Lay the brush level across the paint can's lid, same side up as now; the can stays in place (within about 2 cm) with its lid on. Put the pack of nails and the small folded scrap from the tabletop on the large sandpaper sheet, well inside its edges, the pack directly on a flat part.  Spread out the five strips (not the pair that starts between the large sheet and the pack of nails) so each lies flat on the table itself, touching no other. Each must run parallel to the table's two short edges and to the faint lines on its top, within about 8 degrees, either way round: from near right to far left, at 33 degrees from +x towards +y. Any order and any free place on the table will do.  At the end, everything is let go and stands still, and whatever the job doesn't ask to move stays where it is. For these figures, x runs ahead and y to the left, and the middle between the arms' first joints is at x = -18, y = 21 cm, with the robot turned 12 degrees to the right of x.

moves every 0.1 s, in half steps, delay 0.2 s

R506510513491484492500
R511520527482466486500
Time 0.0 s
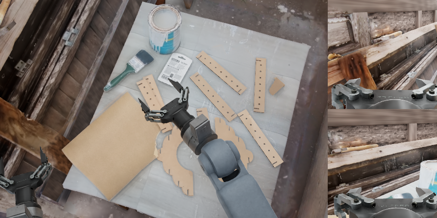C568 R490768376442525577580502560103e579763242 L401772330471528591596503529104e458763177

R528514546481458480496e601464652
R524520545480452476500e603440671
R524522545483450470494
R521524539484452468500
R523522539488452467500
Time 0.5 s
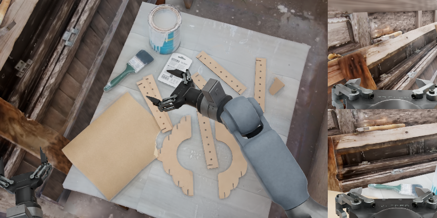C568 R492772381424546546554503584100e595754271 L401772330471528591596503529103e458763177

R523522539490452467500e509394651
R523522539492452466500e481400637
R525522541497452465500
R521518541501452465500
R519516538503452466500
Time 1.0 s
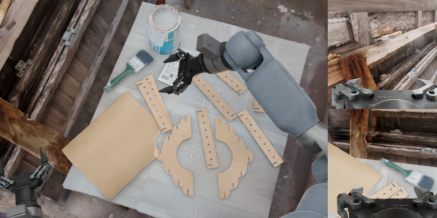C568 R496778388430571505509502600097e598731309 L401772330471528591596503529103e458763177

R515516536505450466500
R517516538506452467500e406424573
R517516536512452470500e411426558
R523516537516452469500
R521518537518452471500
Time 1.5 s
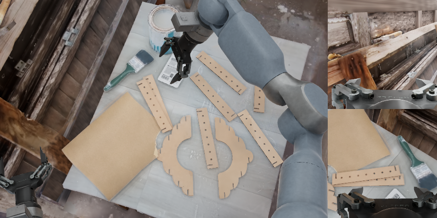C568 R500783395459589482462501593097e577714330 L401772330471528591596503529103e458763177

R517516536519450473500
R525518539523450474500
R521520539525450476500
R517520536524454482500e488474508
R514520535521458486500e503474507
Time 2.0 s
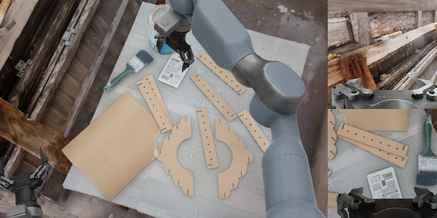C568 R506788405490599489424500565097e560704337 L401772330471528591596503529103e458763177

R516510523514476491500
R505502505503494496500
hold
hold
hold
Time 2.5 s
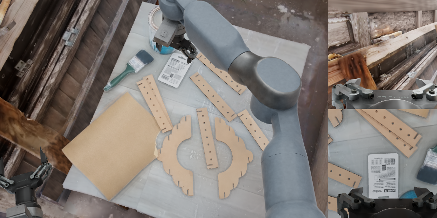C568 R508791410500600500411500546097e559700338 L401772330471528591596503529103e458763177

hold
R501516496
R503532493
R509546487500498500500
R509550485
R508546489
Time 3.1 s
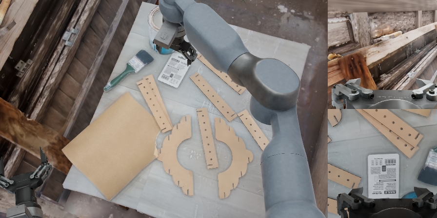C568 R508794410500600500411500546097e559702338 L401772330471528591596503529103e458763177

R505542493e496504499
R505534497e492498500
R506526501
R502516502
R502514500
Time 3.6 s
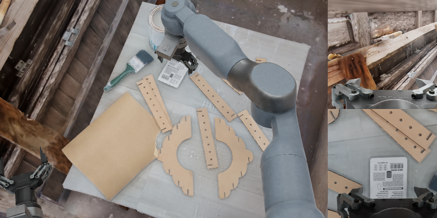C568 R509804408500600500411500545097e559704337 L401772330471528591596503529103e458763177

R504510499500500500466
R502506498500500500466
R502504498500500500475
R502504500500500500490
R502504500500500500490
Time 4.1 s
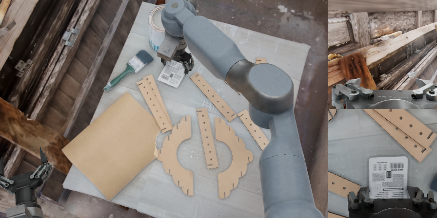C568 R509806408499600500411500545073e558705337 L401772330471528591596503529103e458763177

R502504498500500498490
R502488498
R502472498
R500446502
R493426505
R491450504
R491480502e506482503
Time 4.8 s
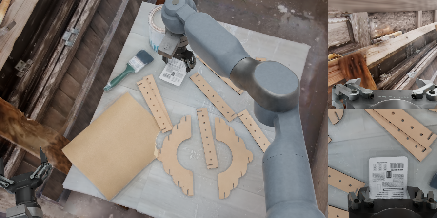C568 R511800408501600500411501545073e560702337 L401772330471528591596503529103e458763177

R496498497e502488502
R501494504
R499494504
R498494502
R498496502
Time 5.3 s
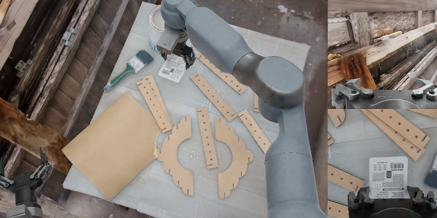C568 R510796408500600500411500545073e562699338 L401772330471528591596503529103e458763177

hold
hold
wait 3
R486500477
R470500453500502500490
R454502432500502502490
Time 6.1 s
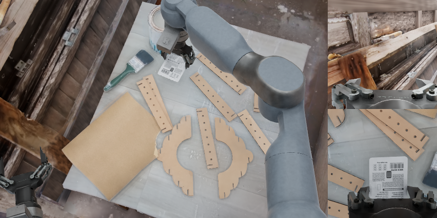C568 R509795408500600500411500545073e562699338 L401772330471528591596503529103e458763177

R446504420498502502490
R441504407498502502490
R434502400500504502490e510490502
R428502388500504500490e500488502
R426500386500504498490
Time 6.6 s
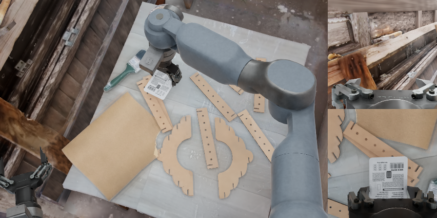C568 R497796390500600500414500550073e567699337 L401772330471528591596503529103e458763177

R425500385498502502490
R430502391498502502490
R441506403500504500490
R444506412e467492504
R458520431498502500490e467494504
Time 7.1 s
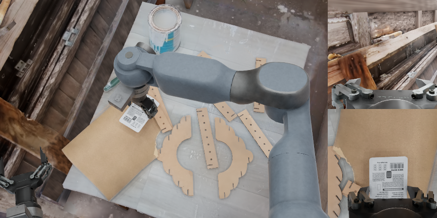C568 R480796364500600500417500556073e564699338 L401772330471528591596503529103e458763177

R467526449
R483536472
R493544484
R502536498
R502526498
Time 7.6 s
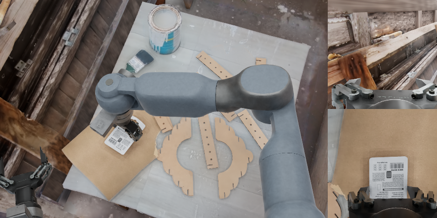C568 R471801350499600500418500557073e557701338 L401772330471528591596503529103e458763177

R500514500502500500516e496494501
R502508498500500500516e497490504
R502500498500500500513
hold
hold
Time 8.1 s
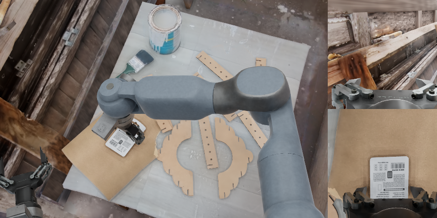C568 R471806350500600500418500557086e556701338 L401772330471528591596503529103e458763177

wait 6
R500480500
R500460500
R520446510
R544444517
R581462532500502500491
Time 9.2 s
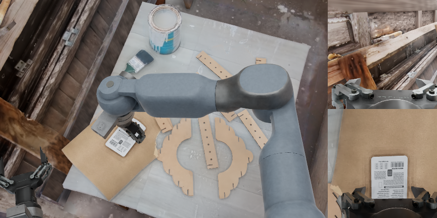C568 R471802350500600500418500557088e557700338 L401772330471528591596503529103e458763177

R601478536500502500491e589462493
R622490542500502500487e598464487
R624492544500502500492
R626494545498504500489
R624494544500502500492
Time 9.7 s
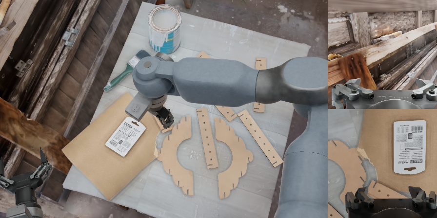C568 R496794360499600500419499559077e579690336 L401772330471528591596503529103e458763177

R625494547500502500491
R626496545500504500495
R627496549
R627494549500504498500
R627494551500506498500
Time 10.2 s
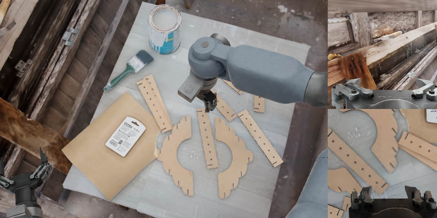C568 R529792371499600500420499560065e601686327 L401772330471528591596503529103e458763177

R629494552500506500500
R633496550
R632496552500506498500
R627494549500506498500
R621494548
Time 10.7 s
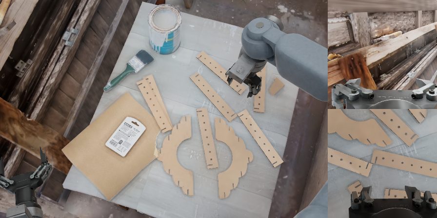C568 R561791383499600499422500563065e614684318 L401772330471528591596503529103e458763177

R608496543502506500500
R595496537e508512491
R575500525e503512496
R557500519
R528500512
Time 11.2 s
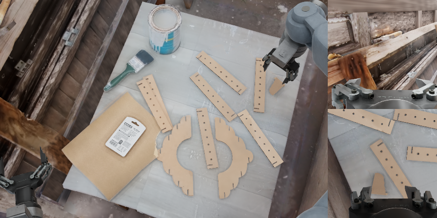C568 R588790394499600500424499565065e618684314 L401772330471528591596503529103e458763177

R511502504
hold
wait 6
R501518496498504498500
R501538494498506498500
R502548492500506500500
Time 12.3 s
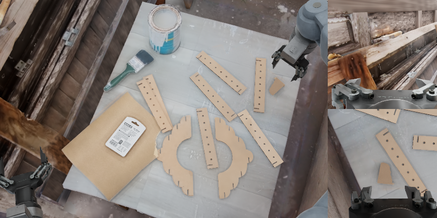C568 R593790396499600500425499566065e618685314 L401772330471528591596503529103e458763177

R505546493
R505538495
R500532498
R502522500
R504516499
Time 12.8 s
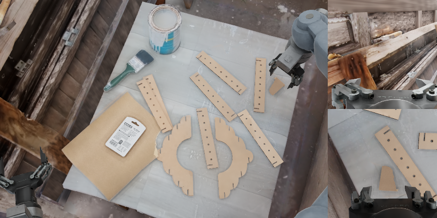C568 R593800394500600500426500568065e616687316 L401772330471528591596503529103e458763177

R502508500500502500463
R500504500498502500463
R500500500500502500473
R500500500500500500491
R500500500500500500493
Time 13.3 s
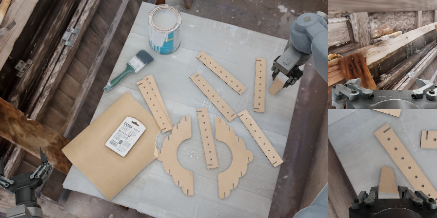C568 R593804395500600500427500568036e615688317 L401772330471528591596503529103e458763177

R500500500500500500493
R500500500500500500493
R500484500
R500468500
R497444504
R495430505
R493452507
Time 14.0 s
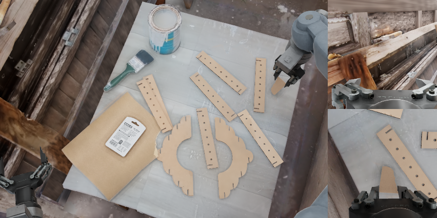C568 R594800394501600499427501568035e616687316 L401772330471528591596503529103e458763177

R493482505
R496498501
hold
hold
hold
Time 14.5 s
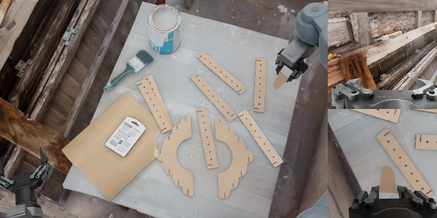C568 R594793394500600500427500568035e618685314 L401772330471528591596503529103e458763177

hold
R473498491
R449498480
R425500467500496500490
R417498464500494500490
R404498457500492502504
R395498455500492502500
R382500446500492500500
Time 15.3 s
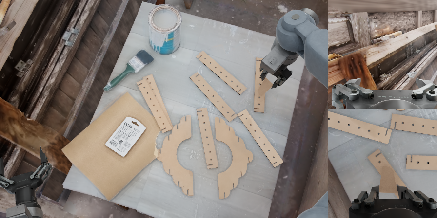C568 R579792388500600500427500568035e618685314 L401772330471528591596503529103e458763177

R375500443500490500500
R371498442500488502500
R372498445500490502500
R373498443500490502500e457524532
R373498441500490500500e450526535
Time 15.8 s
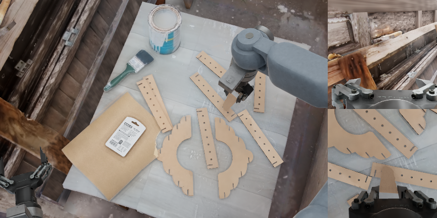C568 R550793375500600500423500564035e612686319 L401772330471528591596503529103e458763177

R375502439498490500500
R375502439500488502500
R377502441500490502500
R377502441500490500500
R375500443500490500500
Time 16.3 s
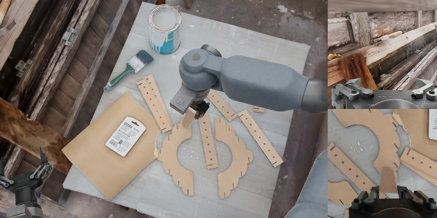C568 R517792361500600500418500558035e597691329 L401772330471528591596503529103e458763177

R377500443500492500500
R380500446500492500500
R380500446500492500500e390500523
R387502452e393496518
R396500459500494500500
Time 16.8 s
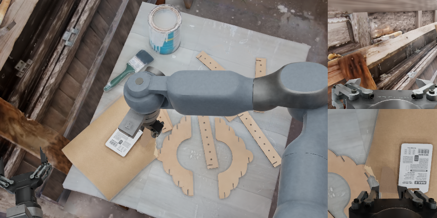C568 R485793346500600500414500552035e573695337 L401772330471528591596503529103e458763177

R409504464
R419506466500498500500
R434518473e428498494
R448530476500498500500e436500494
R474538495
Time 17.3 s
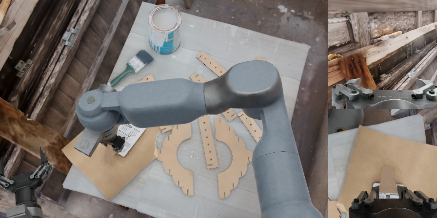C568 R460793335499600499412500548035e549696338 L401772330471528591596503529103e458763177

R492542498
R504536501
R502526498
R500512500500498500522
R500508498500498498522
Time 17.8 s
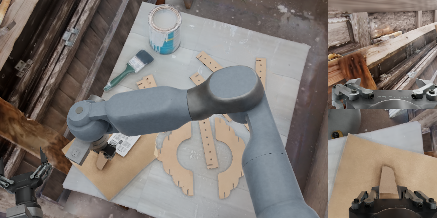C568 R455801333500600500412500548035e541699337 L401772330471528591596503529103e458763177

R500504500500500500516
R502502500500500500505
hold
hold
hold
